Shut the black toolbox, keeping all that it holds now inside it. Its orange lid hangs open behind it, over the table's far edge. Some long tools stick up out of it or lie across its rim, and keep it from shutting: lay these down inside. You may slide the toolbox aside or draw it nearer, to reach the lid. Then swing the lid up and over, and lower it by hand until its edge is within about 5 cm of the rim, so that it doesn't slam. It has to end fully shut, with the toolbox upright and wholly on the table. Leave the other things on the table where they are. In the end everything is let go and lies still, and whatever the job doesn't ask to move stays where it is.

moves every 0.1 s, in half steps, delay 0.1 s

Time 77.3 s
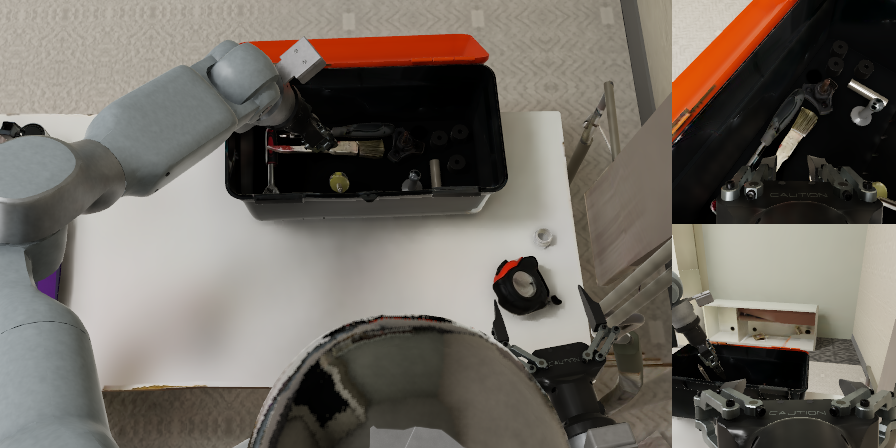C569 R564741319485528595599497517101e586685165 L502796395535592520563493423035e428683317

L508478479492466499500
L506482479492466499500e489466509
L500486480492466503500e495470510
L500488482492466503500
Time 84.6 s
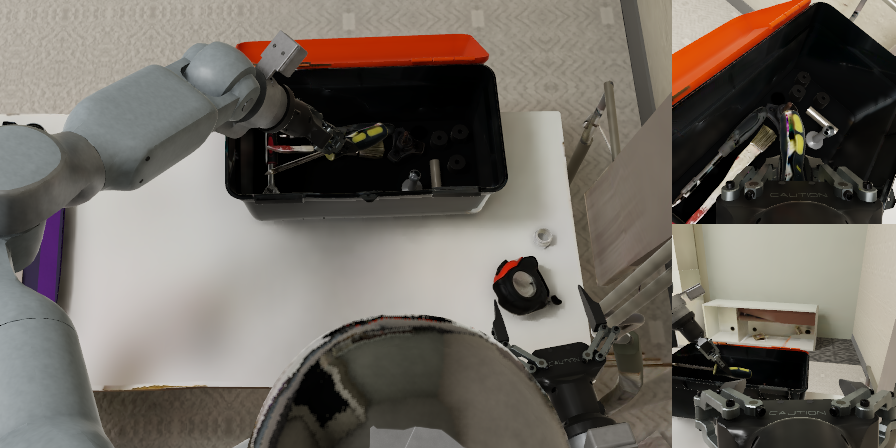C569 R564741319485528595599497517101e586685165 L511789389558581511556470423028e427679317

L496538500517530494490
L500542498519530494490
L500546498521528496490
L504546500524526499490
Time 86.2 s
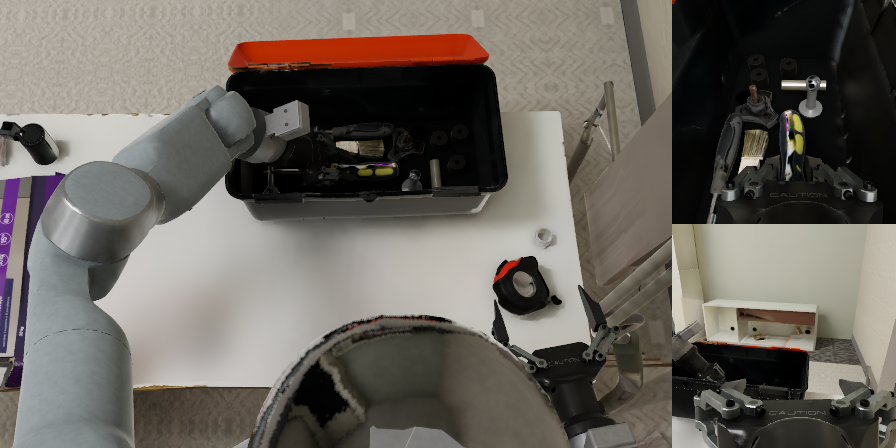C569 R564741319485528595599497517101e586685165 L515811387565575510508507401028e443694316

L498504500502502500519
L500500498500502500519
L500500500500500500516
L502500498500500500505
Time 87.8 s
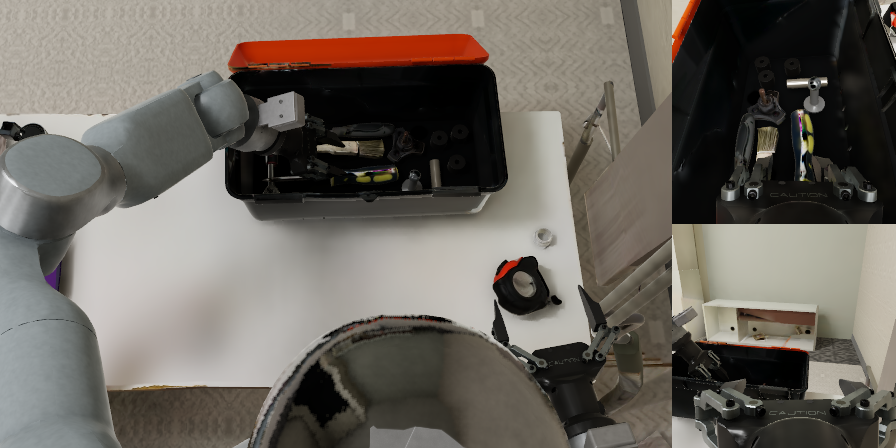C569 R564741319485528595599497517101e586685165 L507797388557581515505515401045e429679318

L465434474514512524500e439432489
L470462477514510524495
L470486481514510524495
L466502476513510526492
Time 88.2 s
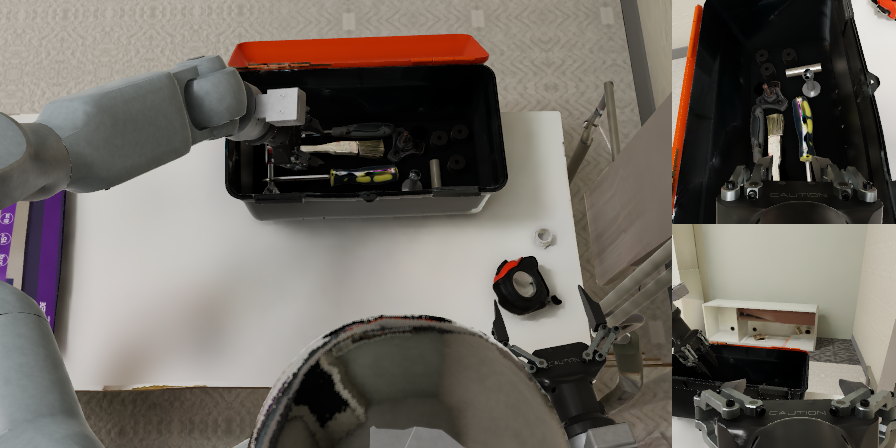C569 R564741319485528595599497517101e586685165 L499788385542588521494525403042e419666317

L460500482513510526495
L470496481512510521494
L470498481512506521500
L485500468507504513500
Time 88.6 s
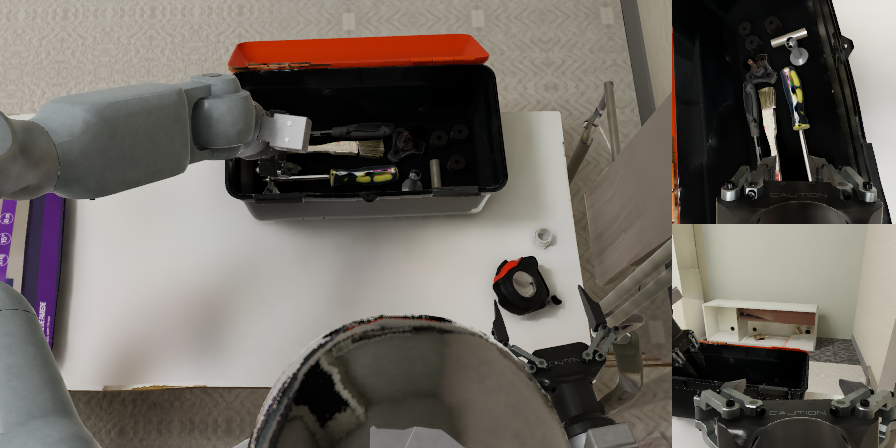C569 R564741319485528595599497517101e586685165 L490788383526592529484533407035e417660317

L500500460502504504500e481500490
L503502450502500500500
L510500441504496496500
L516502425504496496500
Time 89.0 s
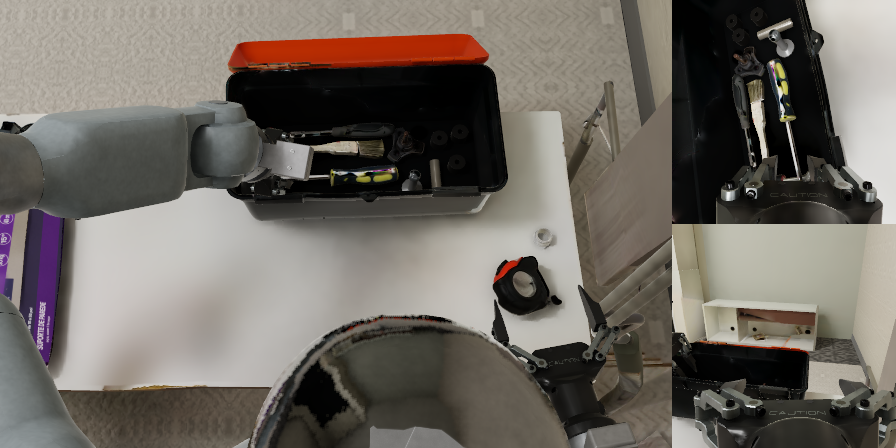C569 R564741319485528595599497517101e586685165 L489787376524591533485537408034e413660314

L517506411502496496500
L516512427
L512516421494500495500
L509512418500496496500
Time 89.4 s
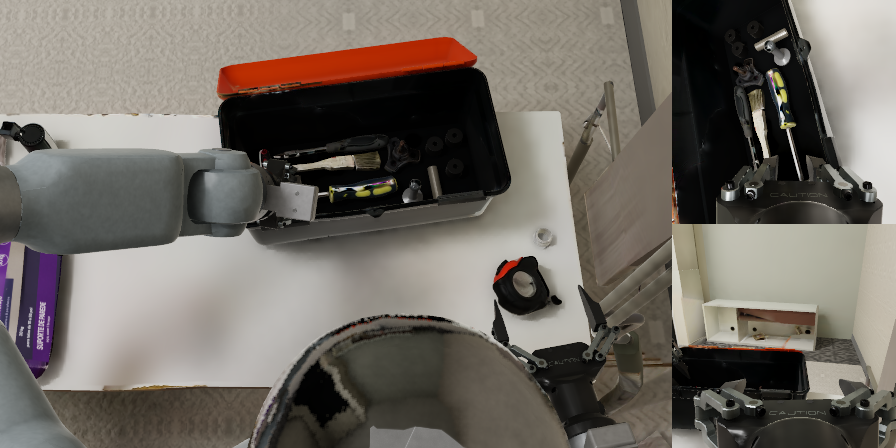C569 R564741319485528595599497517101e586685165 L491786366525589537488541410032e408661311

L507512430e493504493
L514514421496498498500e498502498
L512508421502496496500
L511510431
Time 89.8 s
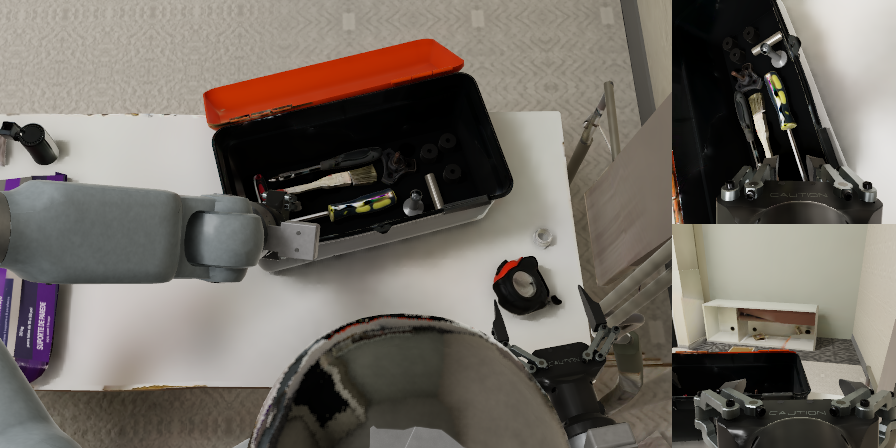C569 R564741319485528595599497517101e586685165 L492786356525587542492545411032e405663308

L511512439494500497500
L507504454500498498500e505498507
L509504449500496498500e509494509
L512508443
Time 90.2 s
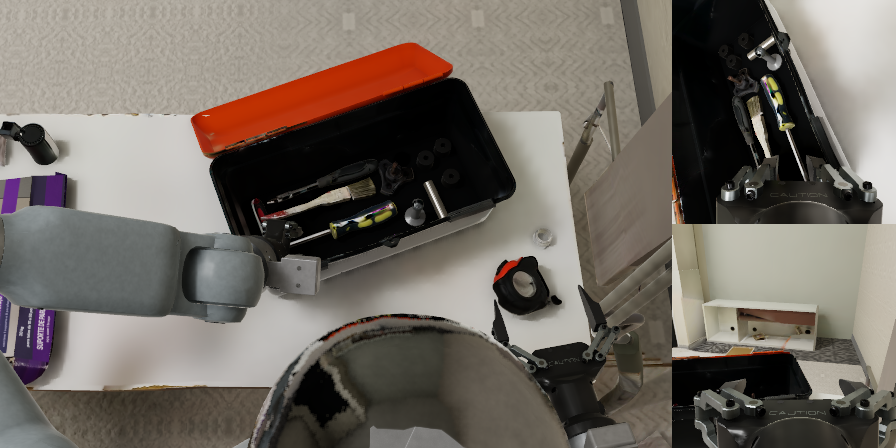C569 R564741319485528595599497517101e586685165 L492787347525586544496547412032e404664307

L507486469
L503464494
L501430510e499430508
L503408508e498414504
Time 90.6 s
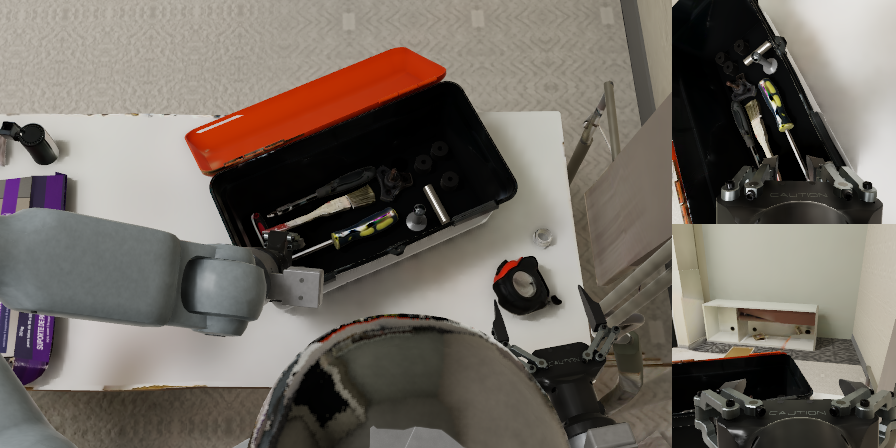C569 R564741319485528595599497517101e586685165 L492779344525587543496545411033e403659307

L508442501
L503488492
L499504494
hold
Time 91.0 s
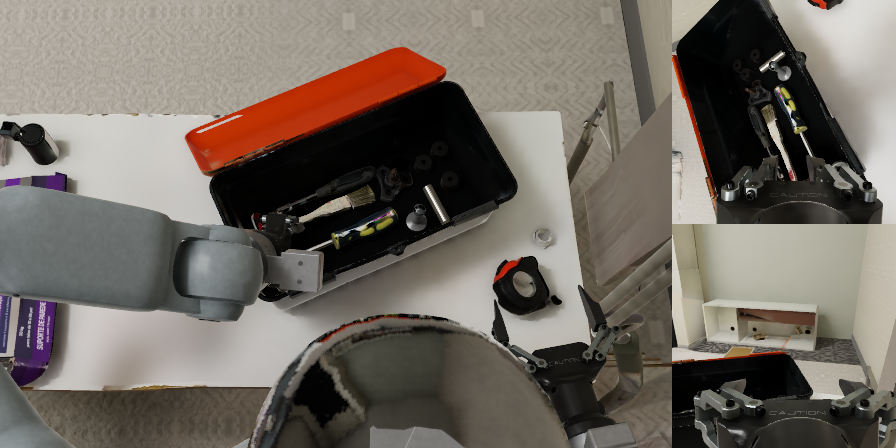C569 R564741319485528595599497517101e586685165 L493772344526587543495546411033e403651307

hold
L489500505497492494500
L481496512493484487500
L469494523490478481500e473478473
L465492526488476477500e471474469
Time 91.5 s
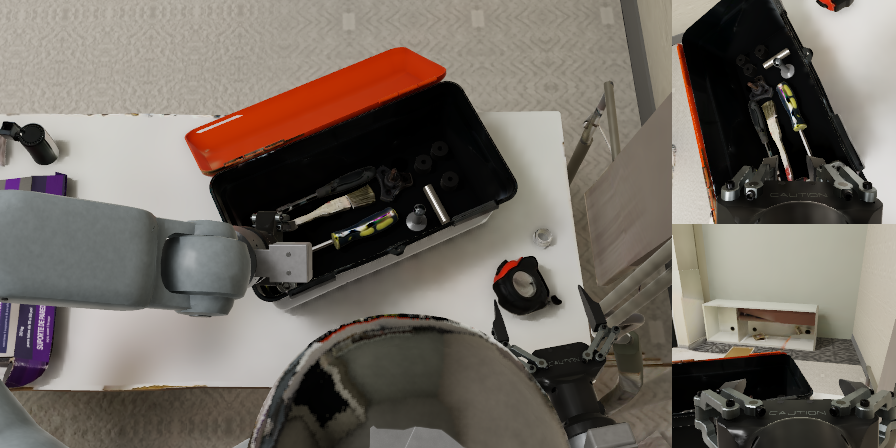C569 R564741319485528595599497517101e586685165 L491772345528587541505541409033e399651304

L456494532488474479500
L457496528486472478500
L461494530488472479500
L461494528488474477500
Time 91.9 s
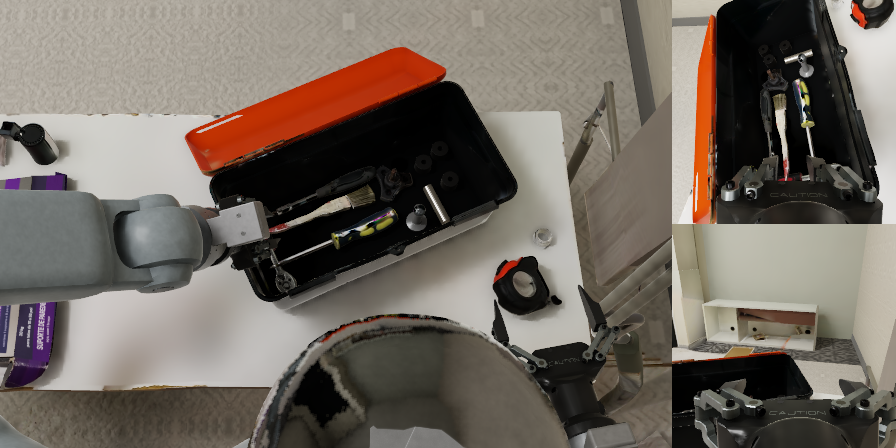C569 R564741319485528595599497517101e586685165 L482770350536585538532527409033e391648295

L461496524488474477500
L459498526488472477500
L463498524486474476500
L461500524486474476500
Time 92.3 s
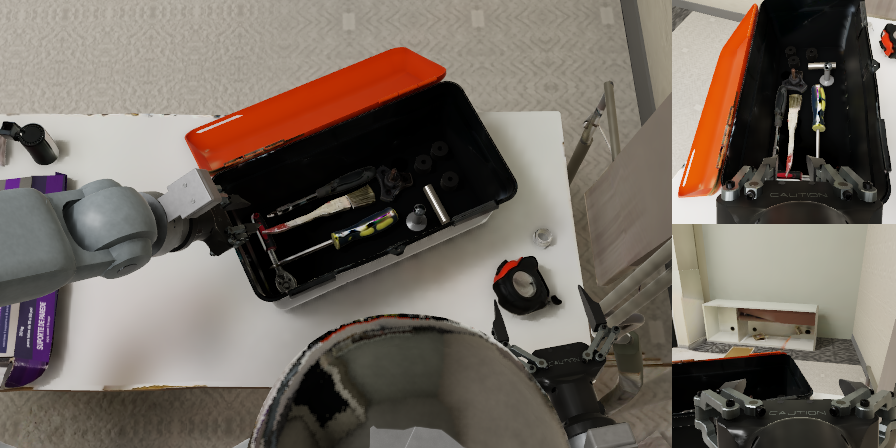C569 R564741319485528595599497517101e586685165 L476770353543582537550512414033e386650287

L463500526488474477500
L461502522488474479500
L463502522488474479500
L464502520488474477500e485522470
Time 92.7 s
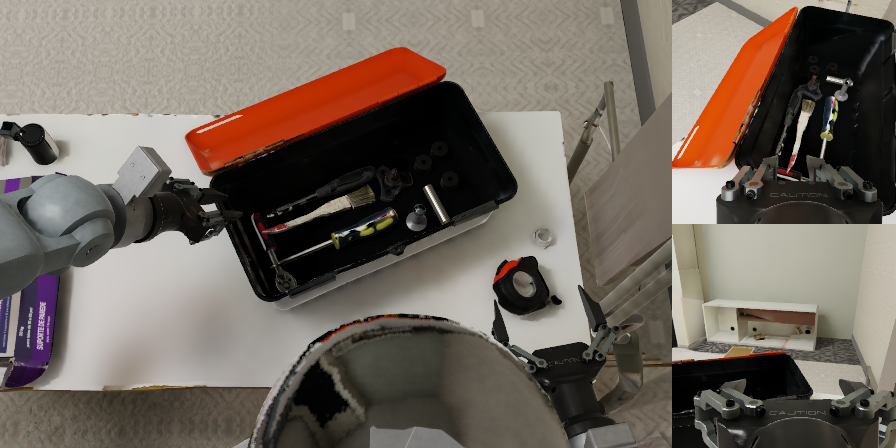C569 R564741319485528595599497517101e586685165 L468770357551577538568491427033e382653280

L464504520488474477500e487522472
L463504522486474476500
L467504523486474476500
L463506522488474479500
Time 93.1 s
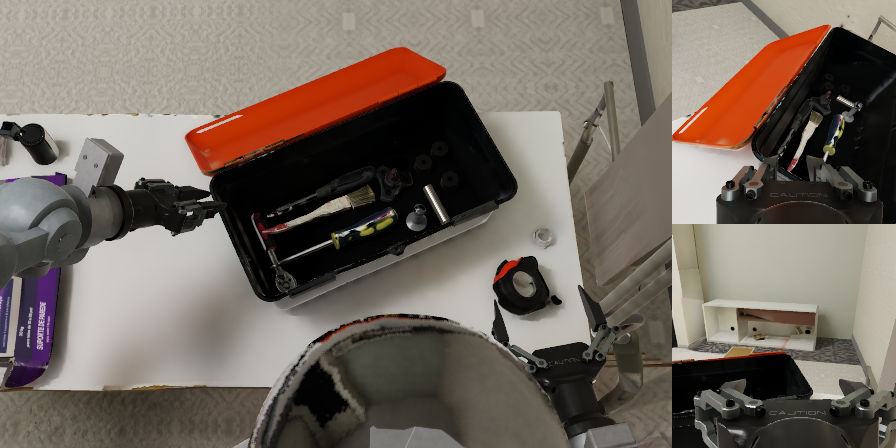C569 R564741319485528595599497517101e586685165 L462771360557572540577470443033e380656276

L466508518488474479500
L468510521488474479500
L470510519486476476500
L472510519486476476500
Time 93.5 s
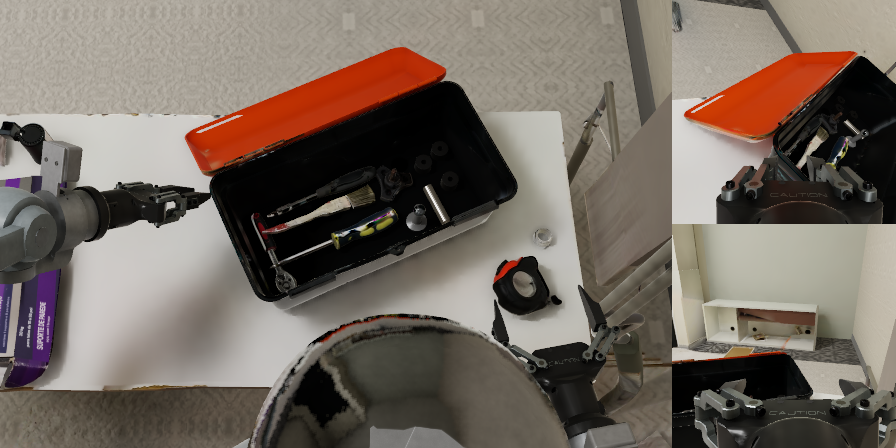C569 R564741319485528595599497517101e586685165 L457773363561566543579454459033e380659275

L472512521488474479508e499526492
L476514520488474479508e501528492
L476514518486474478509
L478514518486476478506
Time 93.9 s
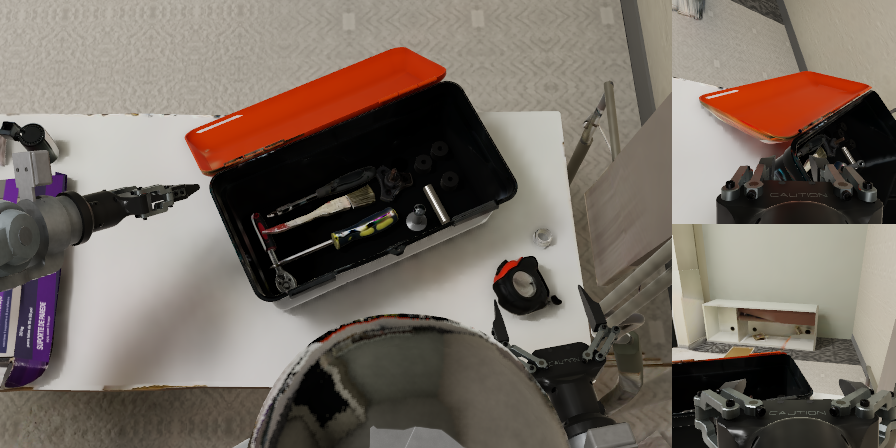C569 R564741319485528595599497517101e586685165 L451776366563559550574435483041e380664274

L484514518486476476508
L482518518486476476506
L484520518486476478507
L486520519486476478505
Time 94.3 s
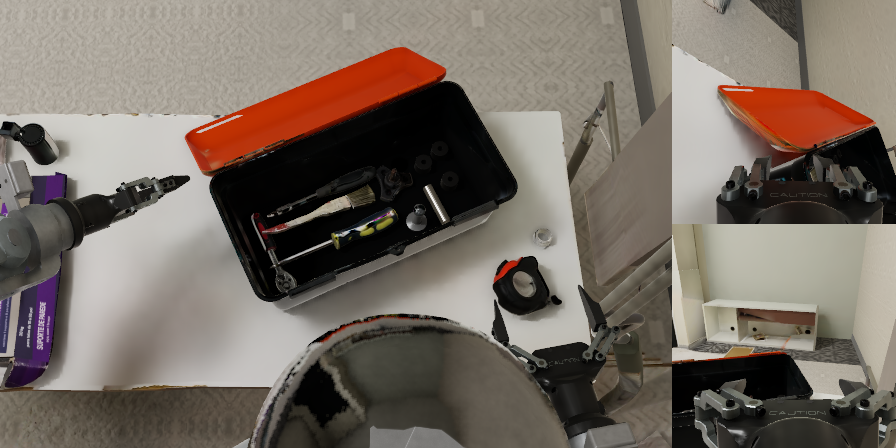C569 R564741319485528595599497517101e586685165 L448778369564554555564423501049e381667274

L492518519486476476507
L490522519486476478505
L494522521486476478508
L496522522486476478506e509538495
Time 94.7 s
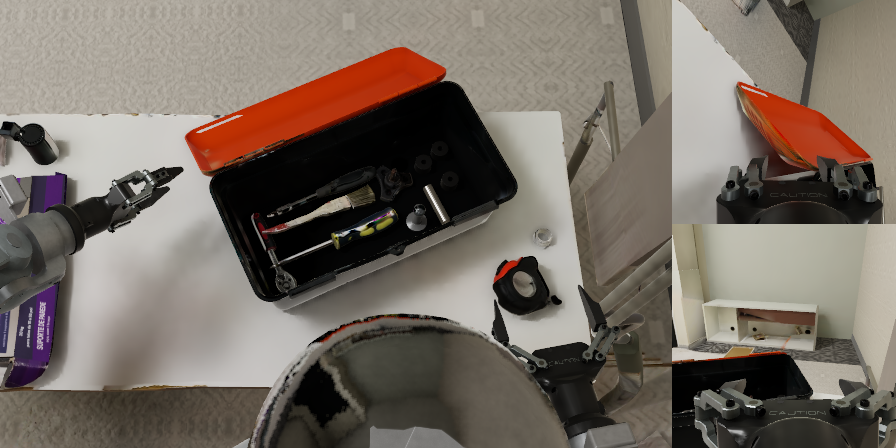C569 R564741319485528595599497517101e586685165 L445783373562549562545414523057e383674276

L498524520486476478508e509542491
L497522524486474476505
L503524525486476476507
L505528525486476478505
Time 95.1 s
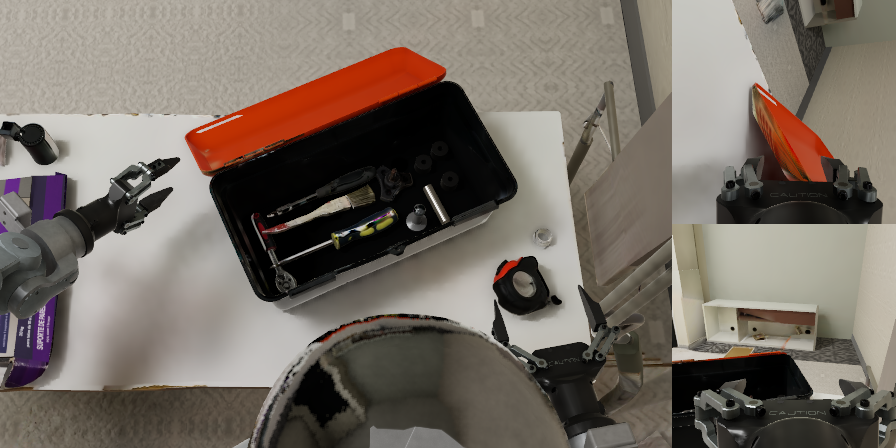C569 R564741319485528595599497517101e586685165 L445788377558545568524411539066e385681275

L506526523486478480508e514550485
L508522519488482483506e513554473
L502514520494482485500
L504510519495486487505
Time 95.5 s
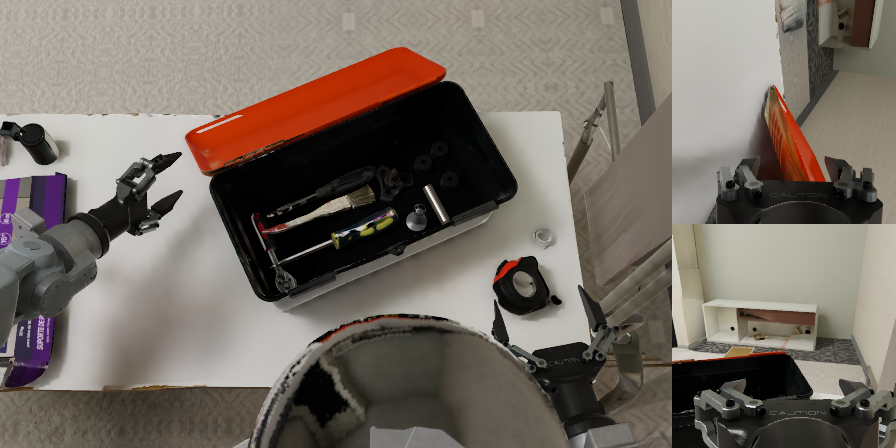C569 R564741319485528595599497517101e586685165 L446793380554544571508413549073e387689272

L507512513495490491505
L504508515497492494500
L505506513497492494500
L503508510495492491500e512534477
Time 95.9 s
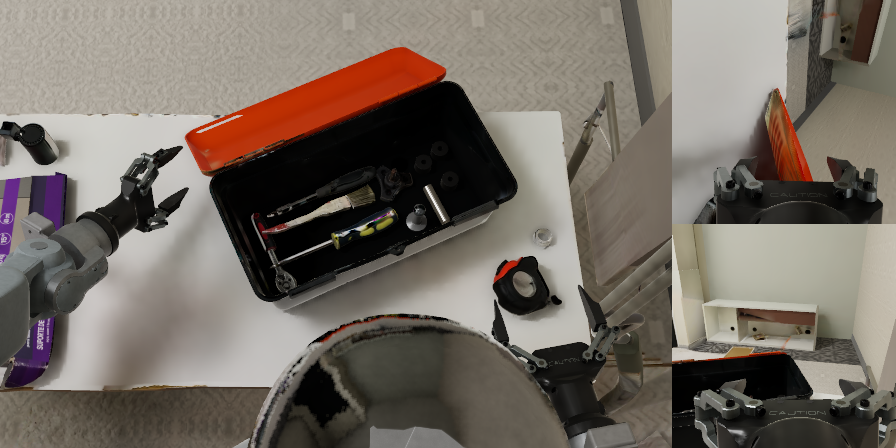C569 R564741319485528595599497517101e586685165 L447795383551544574498415552078e390696269

L505508511497492492500
L503504510498494496500
L501502506
Le505512490
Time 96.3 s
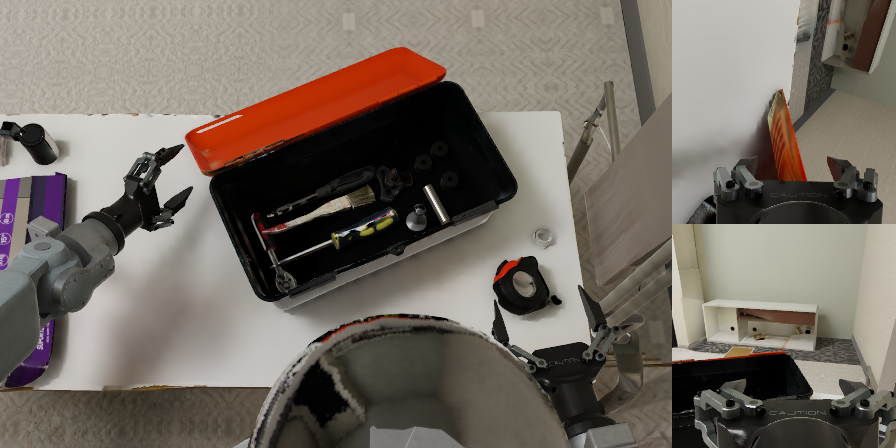C569 R564741319485528595599497517101e586685165 L448796384550543575493416554078e391700266

Le505512490
hold
hold
hold
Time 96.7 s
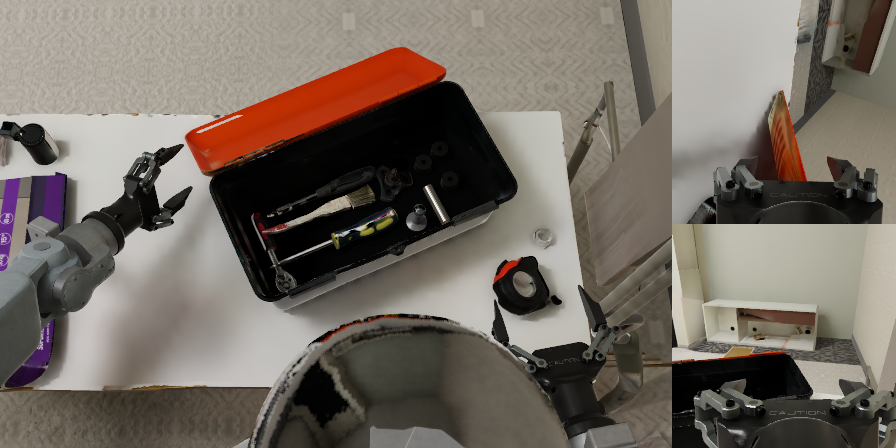C569 R564741319485528595599497517101e586685165 L448796384550544575493416554078e392701265

hold
hold
hold
hold
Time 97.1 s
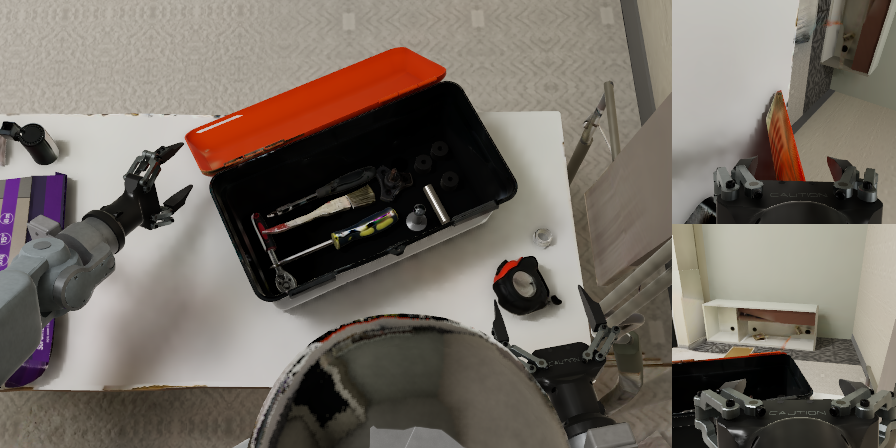C569 R564741319485528595599497517101e586685165 L448796385550543575492416554078e392701266

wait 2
L514512520
L528522541
L536524554e556554522
L528528555e562558519
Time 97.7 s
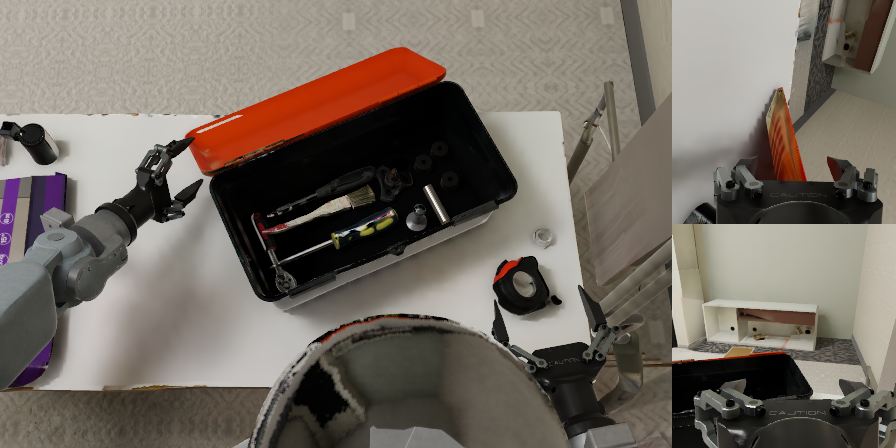C569 R564741319485528595599497517101e586685165 L454800391551544574494416554078e398706269

L510518535
L505514527
L507514533
L511502527505502507500e534526506
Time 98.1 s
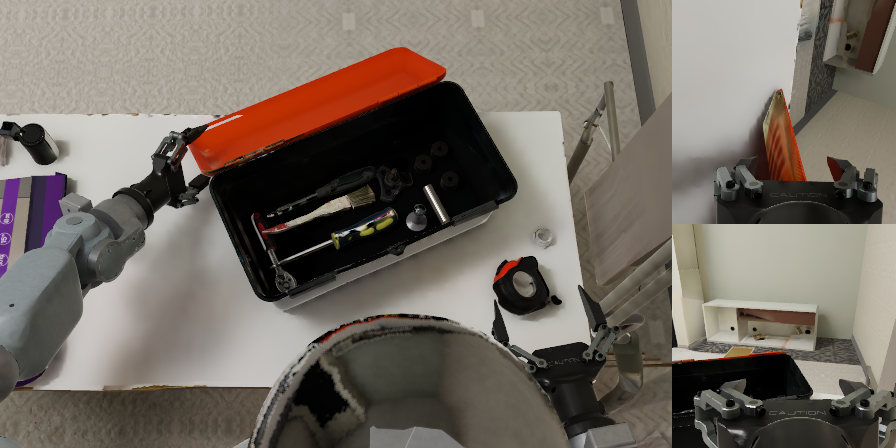C569 R564741319485528595599497517101e586685165 L457804398550543575492416554078e406713272

L498494516511506513500e519518494
L488484517514510516495
L494478521516514522495
L493474523520514524492
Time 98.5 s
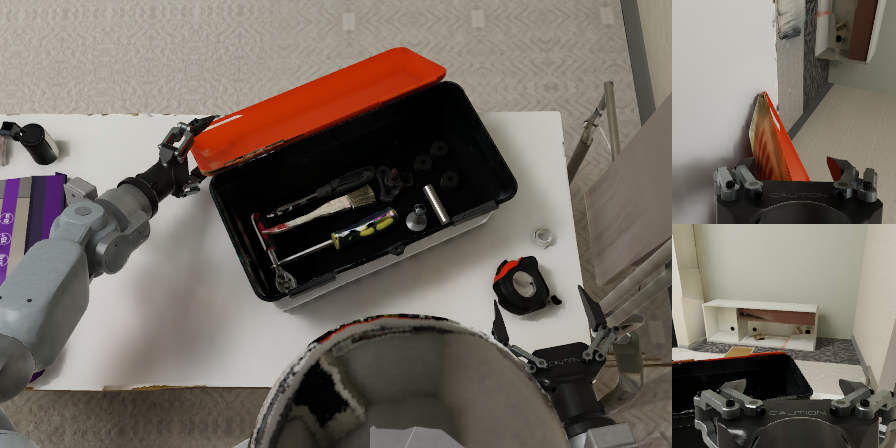C569 R564741319485528595599497517101e586685165 L457802401551543574508412546074e408714274

L491468527522516524494
L489464525521516526492
L487460527523516527495
L490458523524516525493
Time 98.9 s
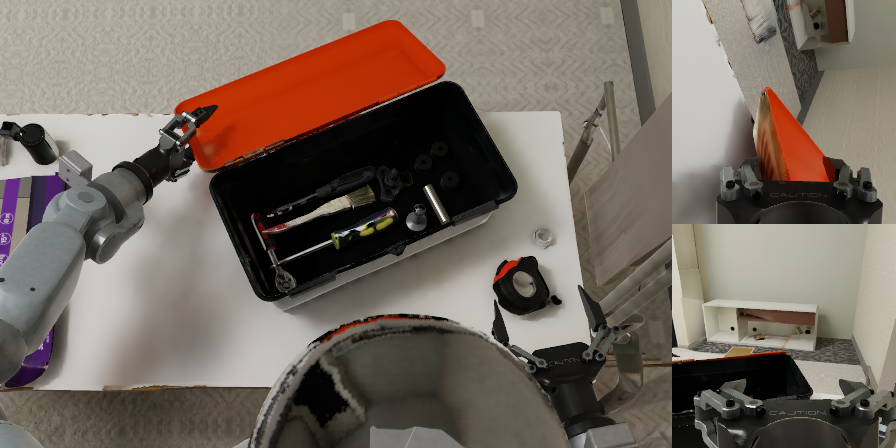C569 R564741319485528595599497517101e586685165 L456797405552542575528409532067e407711277

L490456523522516524495
L492450519524516525492
L492444519526516525494
L495444513524518525492
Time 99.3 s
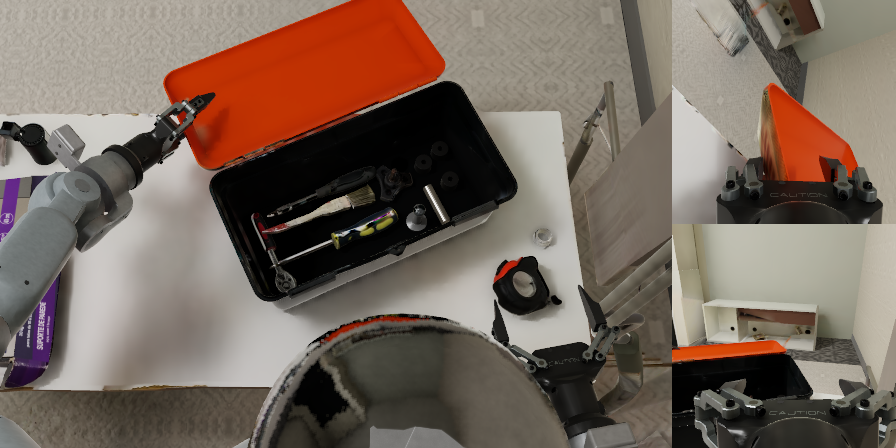C569 R564741319485528595599497517101e586685165 L454790408553540574548413513060e404707279

L497440512524518523495e481482494
L499436506526518523493e477484488
L502432504528516521495
L506430499528516521493
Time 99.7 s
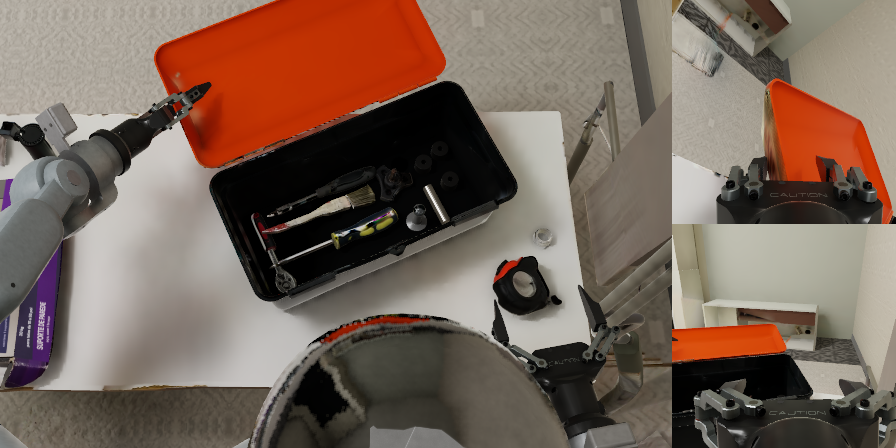C569 R564741319485528595599497517101e586685165 L453780409556538574564423491052e399702278

L509428493526516521495
L514426485528514523492
L518426478528514523494
L526430467528516521492
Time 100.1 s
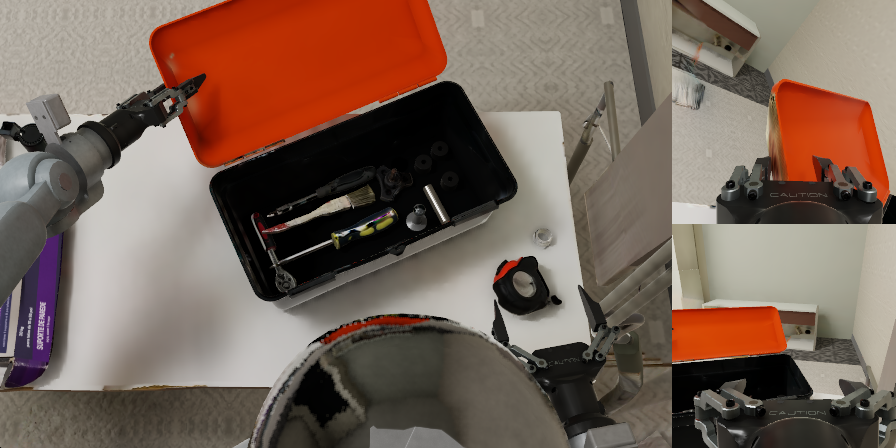C569 R564741319485528595599497517101e586685165 L453767406557534575575440471045e392696274

L528432461528514521495
L531440453526514523494
L534444445526514525500e472474459
L536454442524514525500e476476459
